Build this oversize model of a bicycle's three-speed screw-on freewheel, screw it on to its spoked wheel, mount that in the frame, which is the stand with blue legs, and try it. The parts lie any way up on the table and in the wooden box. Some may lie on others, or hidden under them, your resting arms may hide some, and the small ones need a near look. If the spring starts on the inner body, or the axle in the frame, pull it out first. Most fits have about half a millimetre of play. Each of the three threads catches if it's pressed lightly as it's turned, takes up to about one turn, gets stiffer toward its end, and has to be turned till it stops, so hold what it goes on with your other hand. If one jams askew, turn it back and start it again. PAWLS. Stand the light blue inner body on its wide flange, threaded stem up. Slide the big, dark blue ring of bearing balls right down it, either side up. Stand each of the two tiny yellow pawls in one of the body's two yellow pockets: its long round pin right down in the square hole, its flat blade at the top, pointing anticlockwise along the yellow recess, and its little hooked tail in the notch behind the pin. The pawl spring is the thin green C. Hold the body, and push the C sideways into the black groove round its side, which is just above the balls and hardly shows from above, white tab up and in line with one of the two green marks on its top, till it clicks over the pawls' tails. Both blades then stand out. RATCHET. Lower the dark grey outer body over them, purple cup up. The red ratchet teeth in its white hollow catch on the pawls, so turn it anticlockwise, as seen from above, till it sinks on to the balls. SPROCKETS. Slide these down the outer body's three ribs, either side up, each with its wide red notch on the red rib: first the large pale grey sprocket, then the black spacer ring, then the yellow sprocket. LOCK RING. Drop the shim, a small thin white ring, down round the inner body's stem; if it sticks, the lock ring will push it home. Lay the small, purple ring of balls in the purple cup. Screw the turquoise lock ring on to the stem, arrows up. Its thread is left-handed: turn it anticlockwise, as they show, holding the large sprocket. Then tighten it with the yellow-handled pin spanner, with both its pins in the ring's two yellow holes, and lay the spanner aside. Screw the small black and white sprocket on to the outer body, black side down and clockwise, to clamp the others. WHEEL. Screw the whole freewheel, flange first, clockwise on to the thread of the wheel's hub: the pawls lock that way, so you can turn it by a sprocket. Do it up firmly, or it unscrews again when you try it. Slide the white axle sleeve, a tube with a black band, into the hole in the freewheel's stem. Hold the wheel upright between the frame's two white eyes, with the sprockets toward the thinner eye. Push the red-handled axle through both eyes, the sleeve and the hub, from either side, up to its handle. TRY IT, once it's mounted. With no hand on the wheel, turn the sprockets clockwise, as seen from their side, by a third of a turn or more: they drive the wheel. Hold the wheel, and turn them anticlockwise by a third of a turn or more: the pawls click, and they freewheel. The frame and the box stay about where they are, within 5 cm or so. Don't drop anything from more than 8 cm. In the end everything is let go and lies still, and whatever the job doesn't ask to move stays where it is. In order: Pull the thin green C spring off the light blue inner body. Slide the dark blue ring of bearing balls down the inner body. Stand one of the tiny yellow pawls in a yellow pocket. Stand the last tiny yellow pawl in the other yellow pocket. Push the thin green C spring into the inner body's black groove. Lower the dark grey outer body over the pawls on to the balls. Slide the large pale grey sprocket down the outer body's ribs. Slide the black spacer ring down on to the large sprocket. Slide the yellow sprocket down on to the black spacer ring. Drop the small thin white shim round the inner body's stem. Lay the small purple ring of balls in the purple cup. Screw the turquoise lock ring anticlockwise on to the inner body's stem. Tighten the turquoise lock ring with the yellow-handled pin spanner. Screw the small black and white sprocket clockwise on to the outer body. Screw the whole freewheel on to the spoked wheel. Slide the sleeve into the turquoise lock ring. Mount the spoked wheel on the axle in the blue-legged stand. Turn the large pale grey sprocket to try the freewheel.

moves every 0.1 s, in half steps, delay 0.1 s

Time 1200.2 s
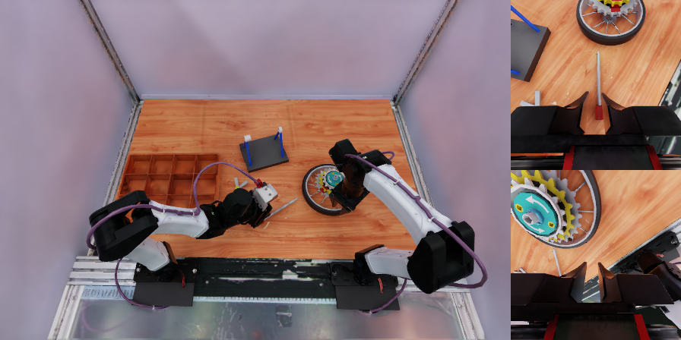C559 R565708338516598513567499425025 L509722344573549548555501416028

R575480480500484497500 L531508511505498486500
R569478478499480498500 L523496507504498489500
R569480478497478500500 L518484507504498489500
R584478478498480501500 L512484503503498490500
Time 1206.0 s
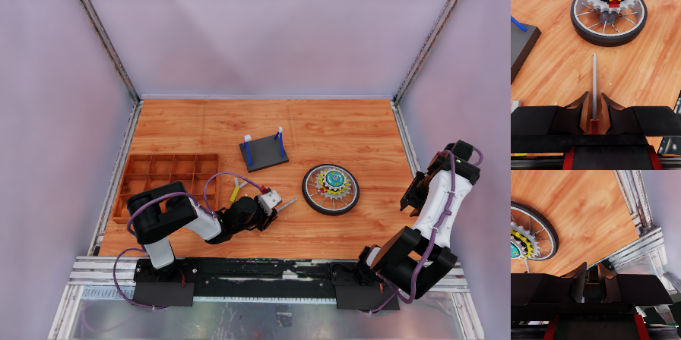C559 R610699332514597519580500440025 L515730345575543550555501416028

L501498502500500500495
L501498502500500500491
L501498502500500500491
L501498502500500500491
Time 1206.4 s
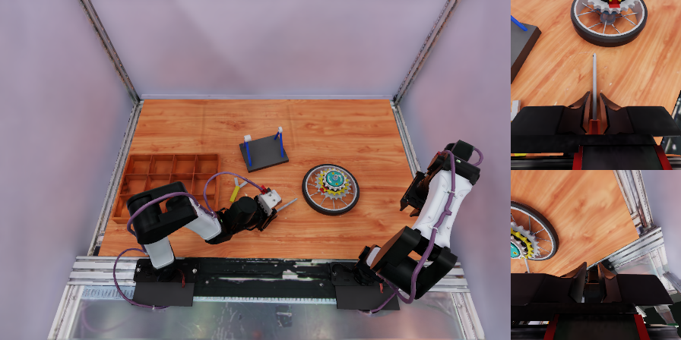C559 R610699332514597519580500440025 L515730345575543550555500417020

L501498502500500500492
L501498502500500500493
L501498502500500500495
L501498502500500500495
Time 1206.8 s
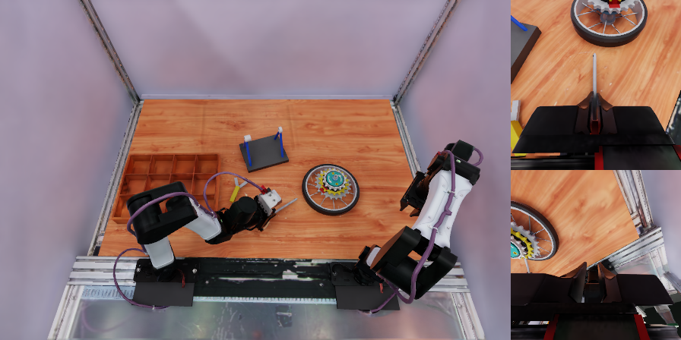C559 R610699332514597519580500440025 L515730345575543550555500417009

L501498502500500500495
L501498502500500500495
L501498502500500500506
hold
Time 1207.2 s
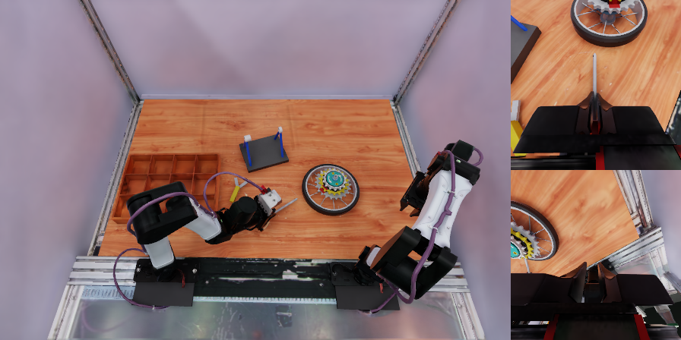C559 R610699332514597519580500440025 L515730345575543550555500417008

hold
hold
L500498500500500500490
hold
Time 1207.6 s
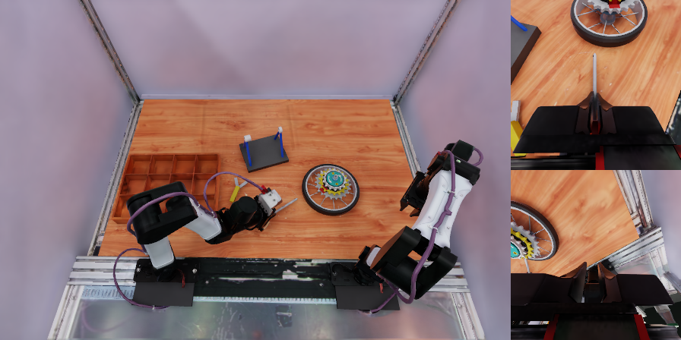C559 R610699332514597519580500440025 L515730345575543550555500417008

hold
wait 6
R473500514503494500500 L500474500
R445500527507486500500 L500448500
R421500538510480497500 L501426502
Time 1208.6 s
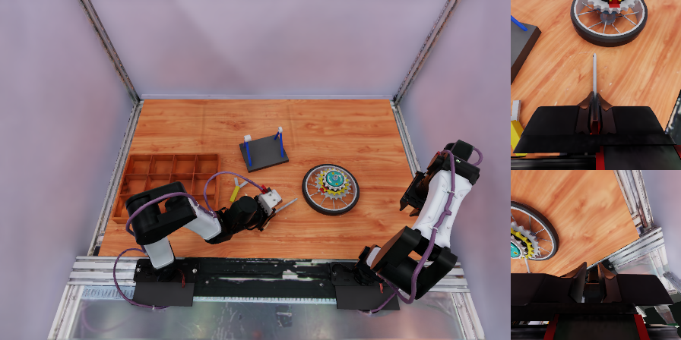C559 R609699333514597519581500441025 L515729345575544550555500417008

R438502528509488498500 L504438502
R441508525508492497500 L489458506504502505494
R444514528506494495500 L472482509504502512494
R427516536508486494500 L462480516509504515494
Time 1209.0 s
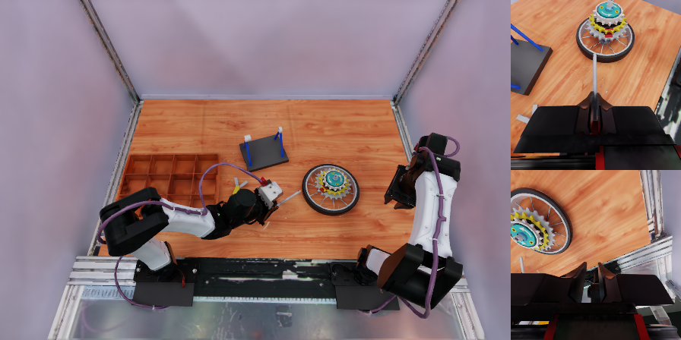C559 R597698338511596526587503451025 L515717346576540551555500417008

R446512529508492494500 L472476516510504510494
R450512531511496494505 L465482524517510512494
R447516533511496494505 L456490531524512515494
R430520541512488493500 L442492542529514518494
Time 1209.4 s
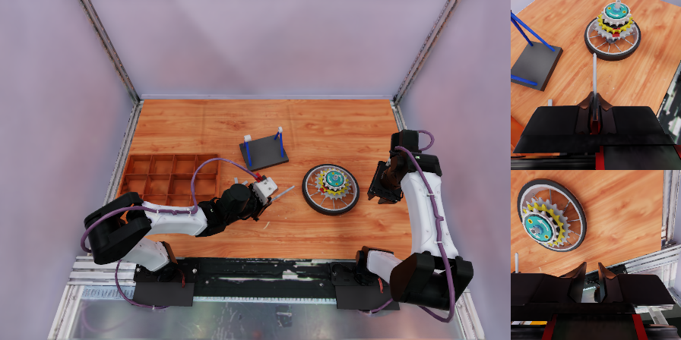C559 R587699342509595530591504459027 L510713349574541553556506417008

R450516533510492493500 L452496529527514515494
R452520537511494491500 L451502522526518518494
R449524539511494491500 L451506522527520519494
R431528545511488491500 L440504531531520521494
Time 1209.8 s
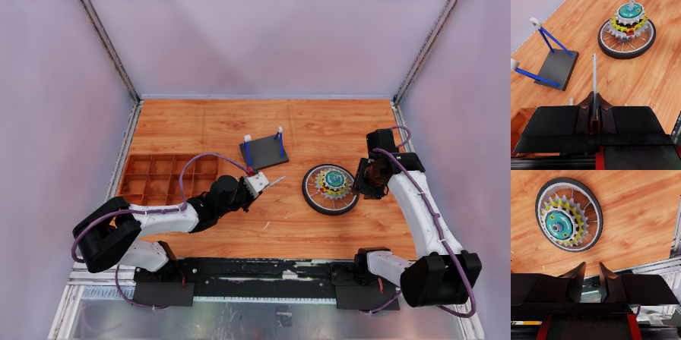C559 R576700347508593535595504469029 L502710356573538557554519418008

R451524538510494493500 L453504524525516516494
R453524541512494493500 L457502520526520518494
R447524543514494492500 L457502520528522516494
R431530548514488492500 L445502527530522520494
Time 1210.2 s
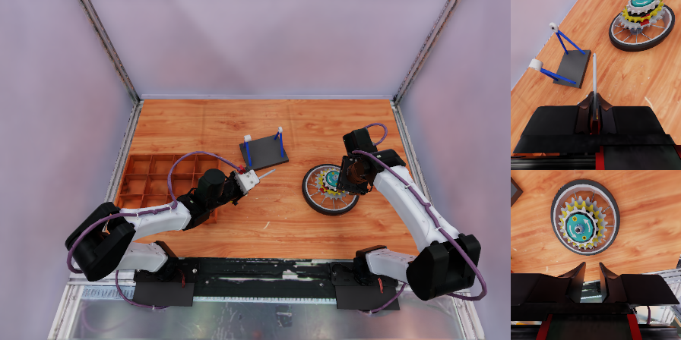C559 R567702352506592539597504477029 L494709362572536559549532419008

R448528540512492493500 L455504520525518516494
R450526543514492495500 L463500518527520515494
R447524546518492494500 L463500518528522516494
R431530548517486492500 L450500526532524518494
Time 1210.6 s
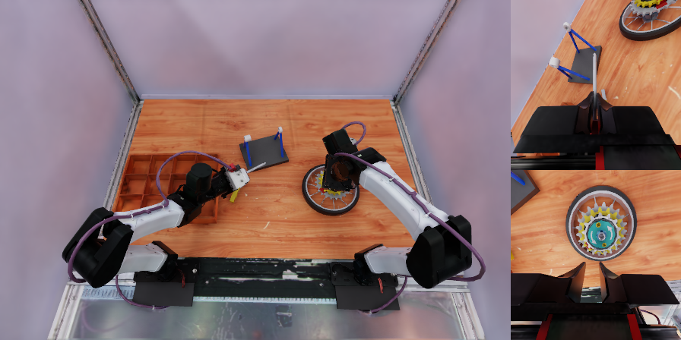C559 R557706356503590543599503485029 L485707368572534561544545422008

R445528540514490495500 L460498520528520514494
R446526544515490493500 L465494520530522512494
R442522549519490495500 L468492517531524514494
R426526554521484494500 L456486529537524515494
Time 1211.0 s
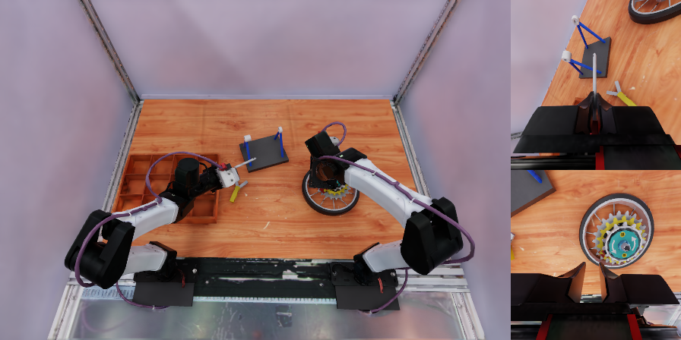C559 R548710360501589546600502494029 L476707374572533562538556426008

R440518546518488497500 L465490524530520512494
R454516548519490498500 L469490526533524513494
R465514547520492500500 L469488529534526514494
R467520546520490497500 L462482536537524515494
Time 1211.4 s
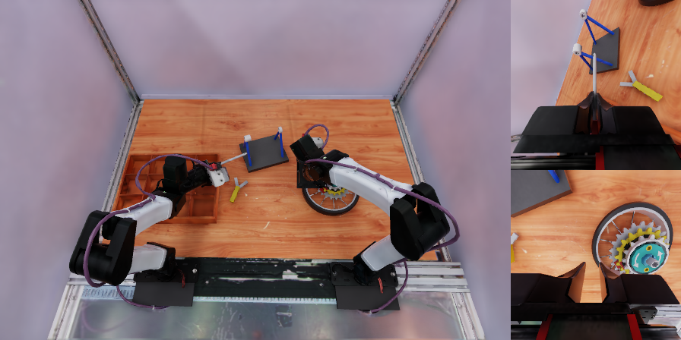C559 R539716364499588548600501501029 L468706379572530563532566432008

R474520535516490495500 L472478532533520510494
R493524523514494495500 L487474525533522510494
R509524515509496495500 L492478519529522508494
R520528510508498494500 L486482521526520508494
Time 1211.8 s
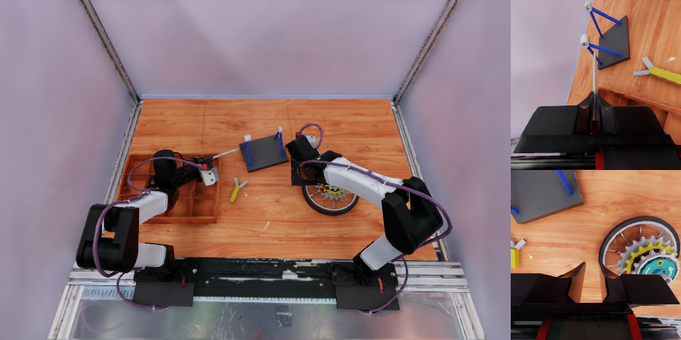C559 R536718368496585552600502505029 L461704384573527563525575438008

R523524507505500494500 L485484519523516507494
R522520509506500495500 L492486516522516506494
R520516510506500495500 L497488512519516505494
R519516508505500496500 L496490511516514505494
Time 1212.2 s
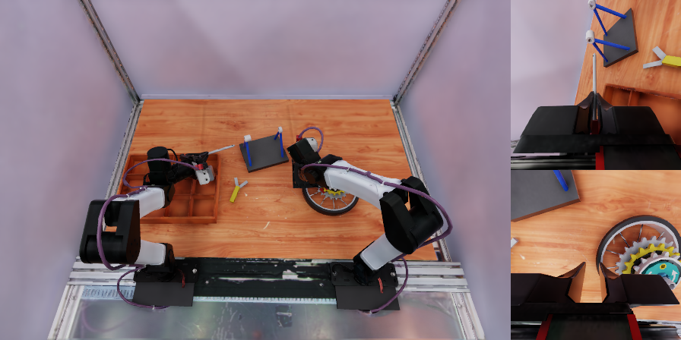C559 R537721368496585553600500506029 L457703387574525562521580444008

R519514508506500498500 L494490512516512505494
R519514508 L495492509515512503494
R515514506 L499496508512512503494
R509506505 L502498506510512503494
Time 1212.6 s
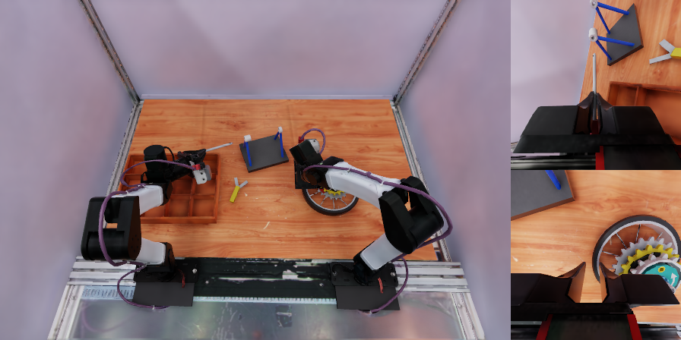C559 R539723369497585553600499506029 L455702388575523562518583447008

R505502506 L505496504508510501494
R505502504 L506496501507510500494
R505502504 L506500498506508501494
R507504502 L506500498506508501494
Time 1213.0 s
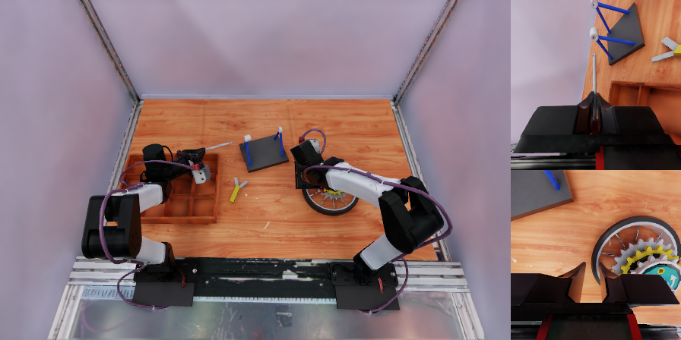C559 R540724369497584554600499506029 L455701389575523562517584449008

R504500502 L507502500506508501494
R502498503 L506502501504508499494
R501494504
R500494503
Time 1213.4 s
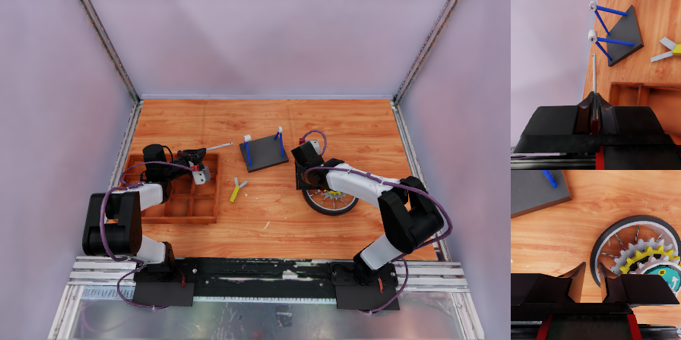C559 R540725369497584554600499507029 L456702389577522560515585449008

L502494499
hold
hold
hold
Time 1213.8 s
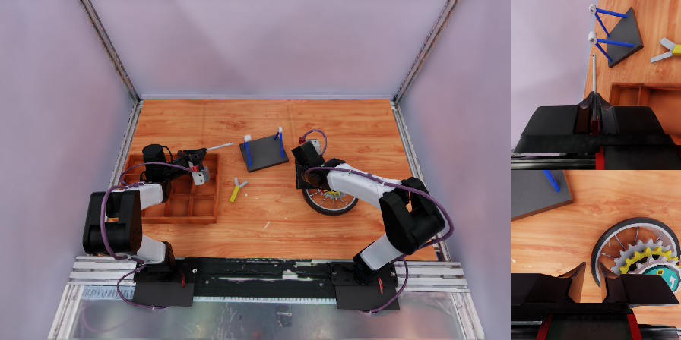C559 R540724369497583555600500507029 L456701389578521559515585450008

hold
R504502505499512498500
R506504511499522498500
R507504512499524498500
R508504517498530497500
R507506520498534497500
R506506518498532497500
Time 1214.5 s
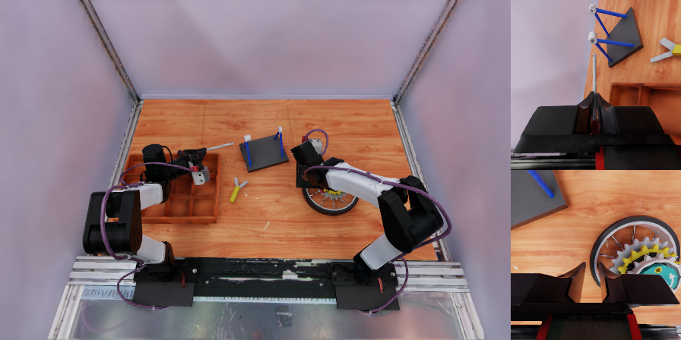C559 R541724371501583556600500497029 L456701389578521559515585450008

R507506512498524497500
R506506505496516495500
R505504504496510495500
R502504503496508495500
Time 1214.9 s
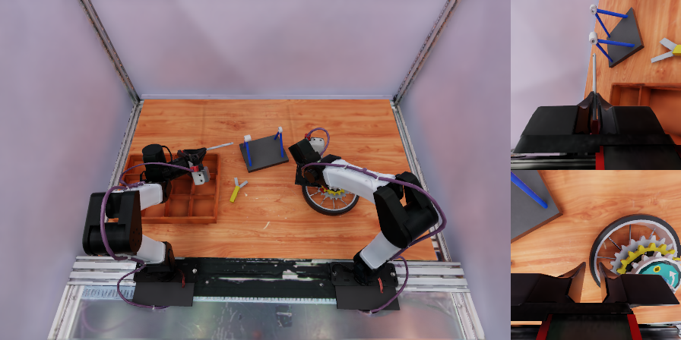C559 R542724372507583556599500488029 L456701389578521559515586451008

R502504503496506495500
R501504502498504497500
hold
hold
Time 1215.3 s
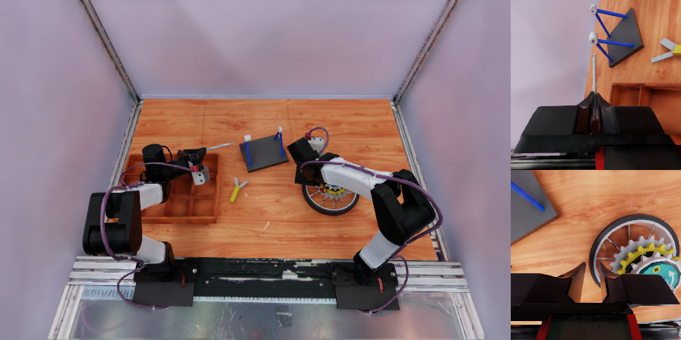C559 R542724373510583554599498485029 L456701389578521559515586451008

hold
R497506500
R496512501
R496514501
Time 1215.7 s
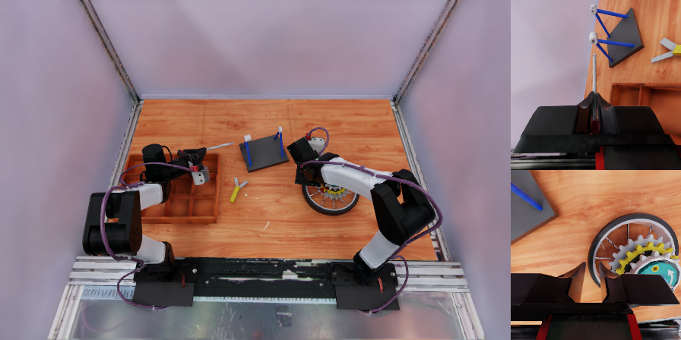C559 R542725373511584554599498484029 L456701389578521559515586451008

R496516501
R496518501
R496516501
R497522500
